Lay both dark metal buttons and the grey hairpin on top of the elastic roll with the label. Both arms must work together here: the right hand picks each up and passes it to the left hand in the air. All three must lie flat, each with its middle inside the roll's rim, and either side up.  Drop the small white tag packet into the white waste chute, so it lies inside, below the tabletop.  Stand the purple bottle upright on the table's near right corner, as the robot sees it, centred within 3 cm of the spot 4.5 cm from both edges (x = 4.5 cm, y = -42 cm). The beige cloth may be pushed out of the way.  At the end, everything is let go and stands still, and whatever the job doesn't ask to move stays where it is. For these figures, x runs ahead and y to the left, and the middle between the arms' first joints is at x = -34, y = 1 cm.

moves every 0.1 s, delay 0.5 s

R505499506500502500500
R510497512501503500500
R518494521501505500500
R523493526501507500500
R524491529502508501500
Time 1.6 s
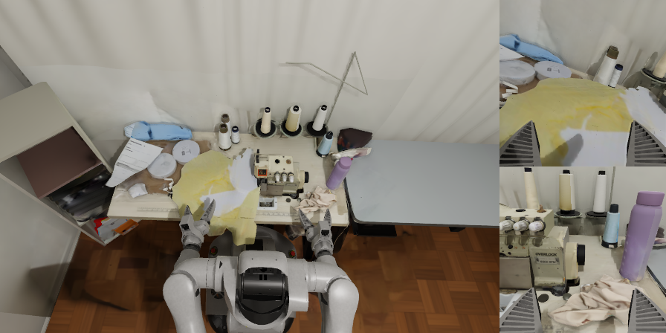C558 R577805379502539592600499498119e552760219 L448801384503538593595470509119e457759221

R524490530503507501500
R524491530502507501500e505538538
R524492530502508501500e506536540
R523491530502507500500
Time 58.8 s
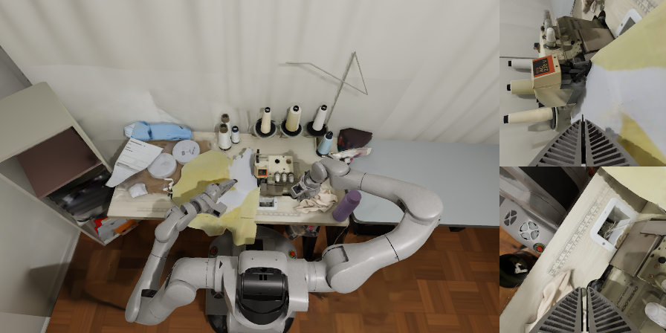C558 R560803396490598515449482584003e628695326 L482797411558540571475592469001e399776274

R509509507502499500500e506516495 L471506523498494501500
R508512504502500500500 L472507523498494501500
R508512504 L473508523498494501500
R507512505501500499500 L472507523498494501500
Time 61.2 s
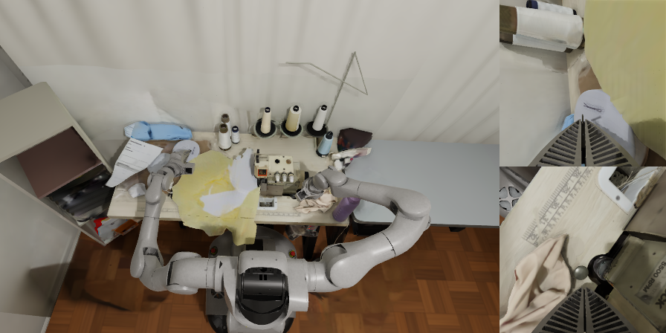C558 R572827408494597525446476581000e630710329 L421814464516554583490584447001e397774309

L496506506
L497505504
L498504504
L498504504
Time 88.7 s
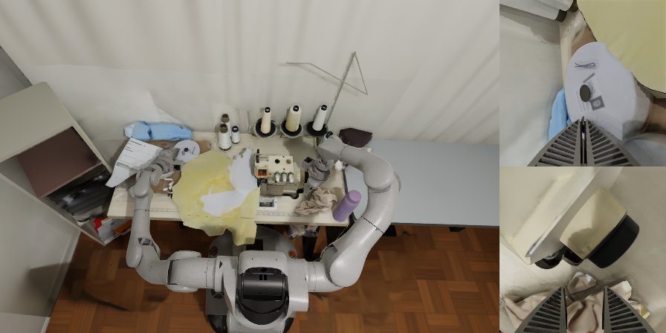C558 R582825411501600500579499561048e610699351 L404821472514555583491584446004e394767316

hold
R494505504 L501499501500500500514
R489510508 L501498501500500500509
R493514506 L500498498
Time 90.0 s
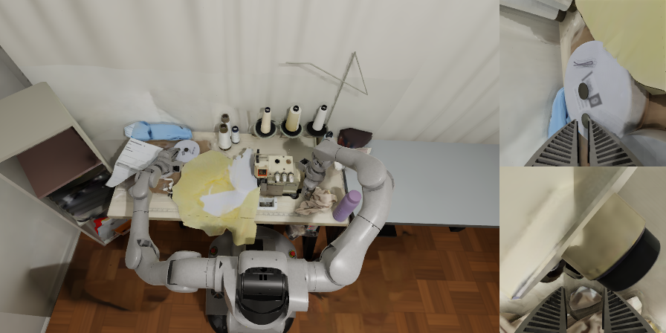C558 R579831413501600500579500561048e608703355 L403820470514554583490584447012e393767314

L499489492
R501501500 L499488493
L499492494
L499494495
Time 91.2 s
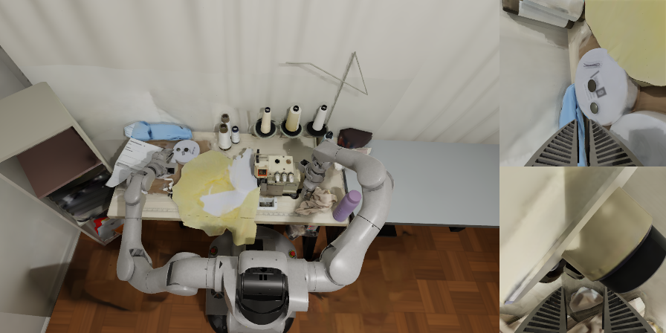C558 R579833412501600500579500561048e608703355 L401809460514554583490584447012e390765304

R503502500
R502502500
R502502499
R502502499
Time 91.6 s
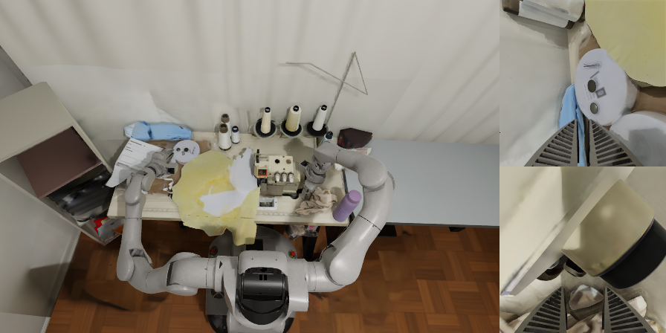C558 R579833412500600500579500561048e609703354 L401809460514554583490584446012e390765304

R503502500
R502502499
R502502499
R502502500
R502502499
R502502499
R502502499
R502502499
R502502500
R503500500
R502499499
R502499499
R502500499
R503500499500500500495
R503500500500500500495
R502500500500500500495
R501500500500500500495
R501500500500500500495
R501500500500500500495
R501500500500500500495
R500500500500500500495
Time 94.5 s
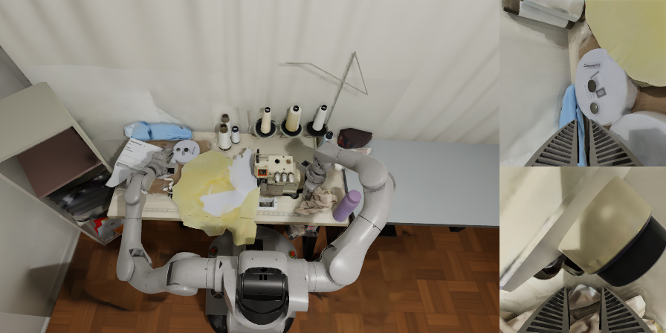C558 R580833411500600500579500561041e609703354 L401808460514554583490584446012e390765304

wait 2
R502493498
R504486495
R504475494
R505468493
R503467493
R501470492501502500500
R496478489504508502500
R493484487507514504500
R489488487509516505500
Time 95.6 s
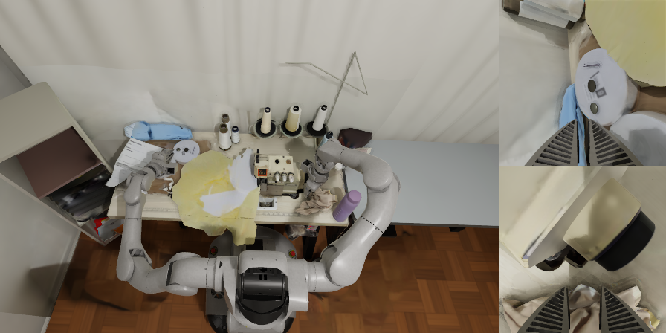C558 R581825409500600500579500561041e611699350 L401808460514554583490584446012e390765304

R486488489511517505500
R482490490511517505500
R479491491510516506500
R475494492509515506500e521519475
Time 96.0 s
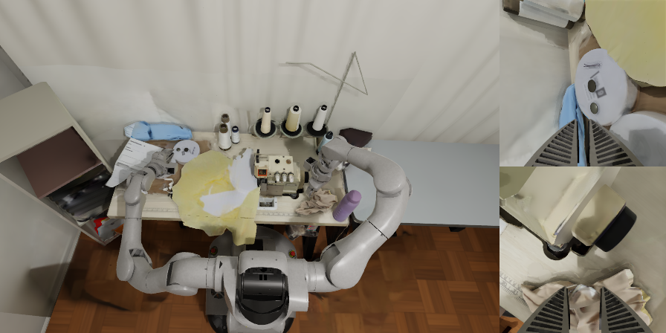C558 R581817404499600504585498553041e616694343 L401808460514554583490584446012e390765304

R473497492509514505500e517523481
R468501491508514505500
R466505490507514505500
R465507491507513505500
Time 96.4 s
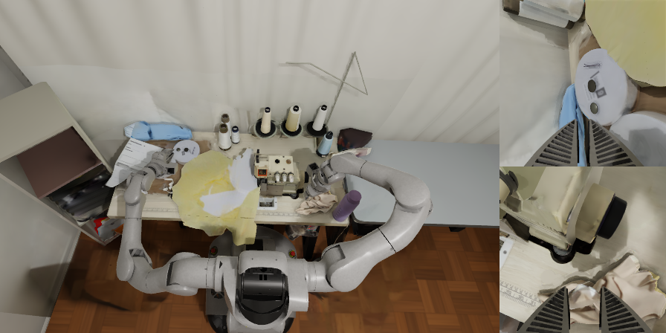C558 R577815400497598517594497534041e625694332 L401808460514554583491584446012e390765304

R464507491507513505500
R465508490506513504500
R465510489506513503500e475497540
R466512488506513503500e465498548
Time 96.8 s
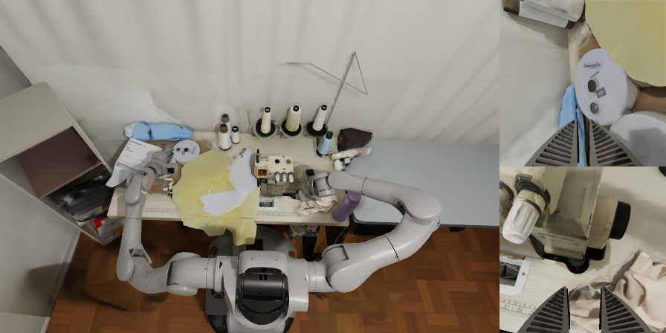C558 R565814398497595532599499512041e629700327 L401808460514554583491584446012e390765304

R466511489506512503500
R466514492503508502500
R467516495501504501500
R481511496
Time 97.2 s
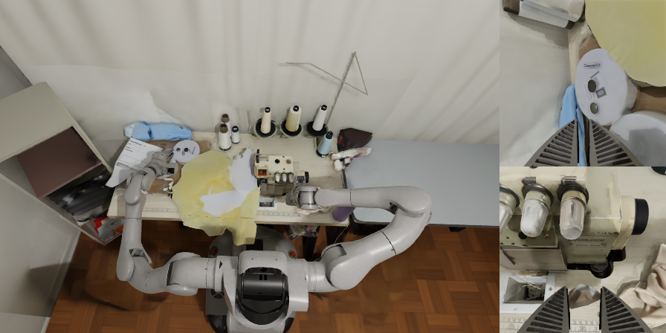C558 R551816397499590544600505493041e625704336 L401808460514554583491584446012e390765304

R484510499
R483510504e473495515
R483511504e471493515
R488505503
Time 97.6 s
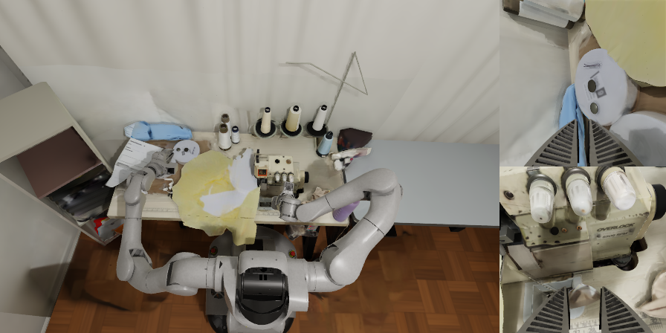C558 R537819396501587550598509481041e611706352 L401808460514554583491584446012e389765304

R493505503
R497509502e487494504
R497510502e486492505
R498507504
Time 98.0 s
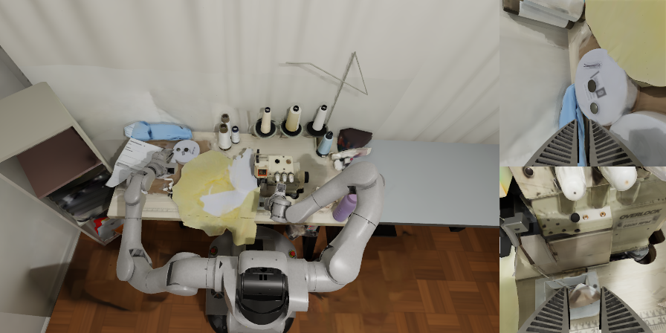C558 R532823396502587549598509480041e602707359 L401808460514554583491584446012e389765304

R498506503
R500507501
R499507500
R499507500e494499502
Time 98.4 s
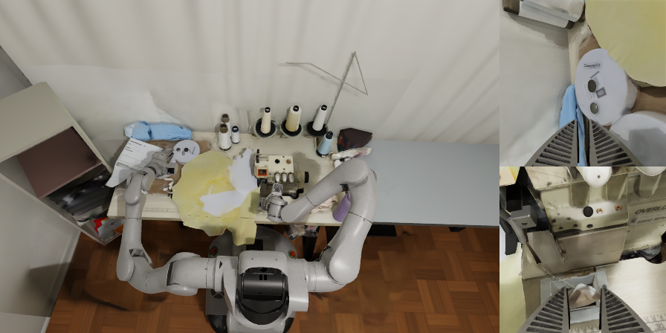C558 R529826398502587549598509481041e597706362 L401808460514554583491584446012e389765304

R499506500e494498502
R500503500
hold
hold
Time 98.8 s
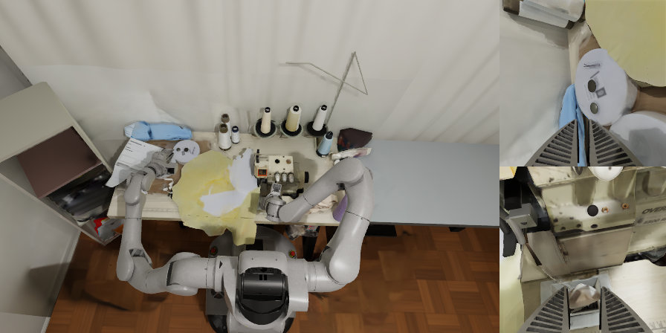C558 R529828399502587550598509481041e594706363 L401808460514554583491584446012e389765304

hold
R501500500499500500514
R500500500500500500512
R500500499500500500507
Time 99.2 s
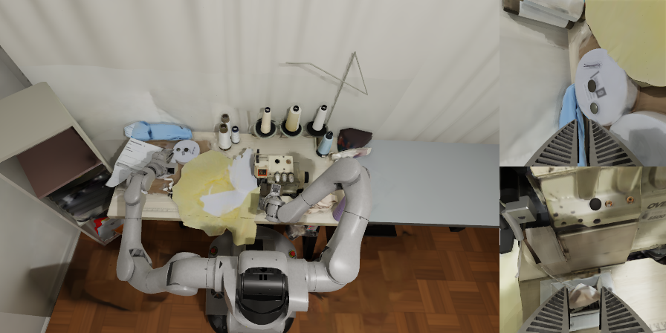C558 R528829399502587550598509481041e592706364 L401808460514554583491584446012e389765304

hold
hold
hold
R502487494
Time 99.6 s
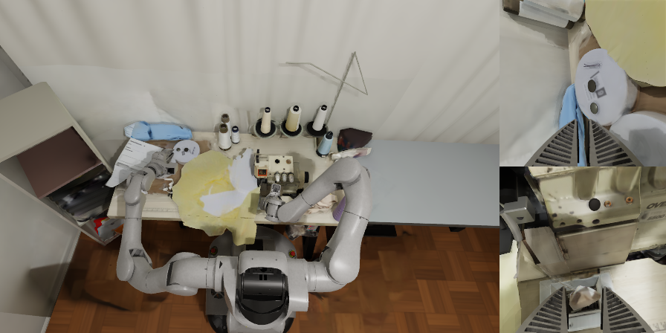C558 R529829400502587549598509481051e592706364 L401808460514554583491584446012e389765304

R503474488
R503465487
R504464488
R505464488
R504464487
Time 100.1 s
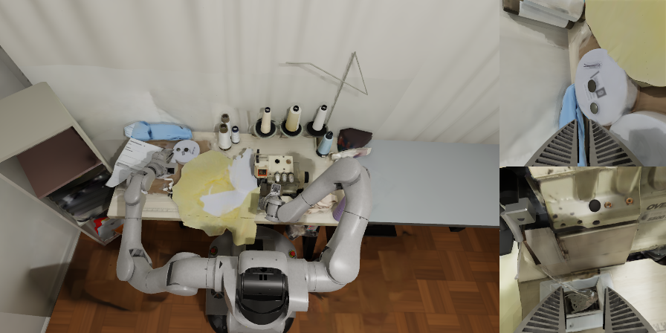C558 R529829399502587549598509481051e593705363 L401808460514554583491584446012e389765304

R502478493
R501491499
hold
hold
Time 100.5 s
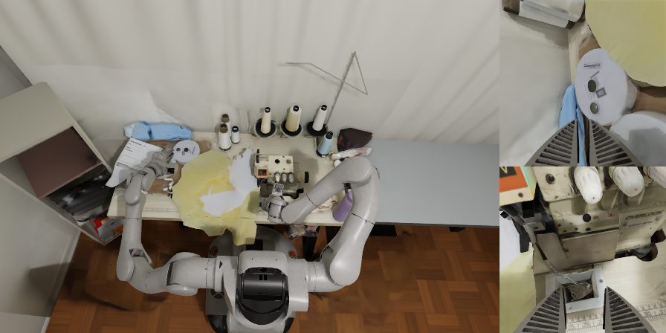C558 R530817393502587549598509481051e596697360 L401808460514554583491584446012e389765304

hold
hold
hold
hold
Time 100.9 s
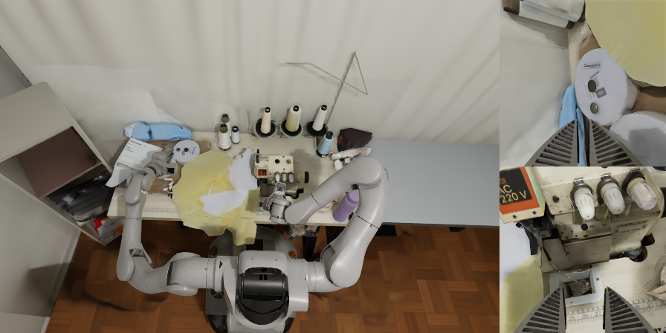C558 R530810391502587550598509481051e599693357 L401808460514554583491584446012e389765304

hold
hold
hold
hold
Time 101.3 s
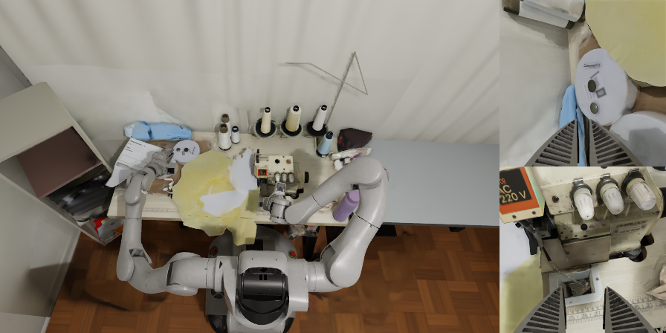C558 R531810391502587549598509481051e599692357 L401808460514554583491584446012e389765304

hold
hold
hold
hold
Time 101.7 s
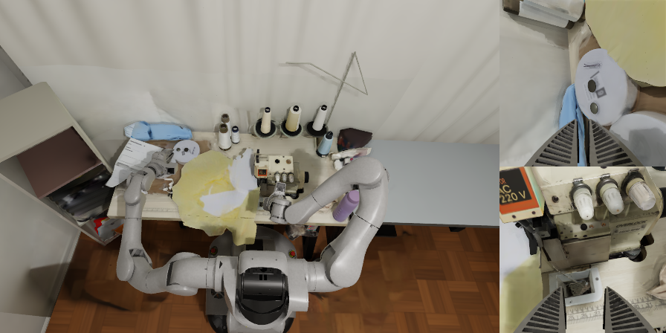C558 R531809391502587549598509481051e599692357 L401808460514554583491584446012e389765304

hold
hold
hold
hold
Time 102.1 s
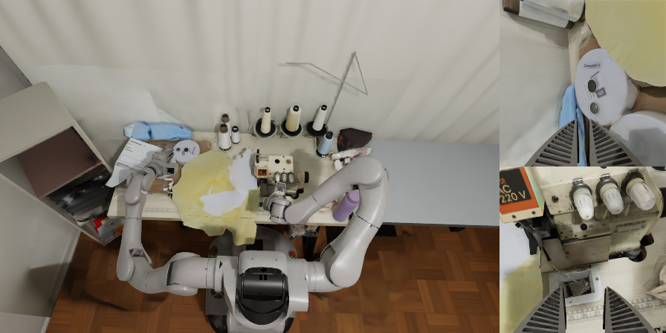C558 R531809391502587549598509481051e599692357 L401808460514554583491584446012e389765304

done
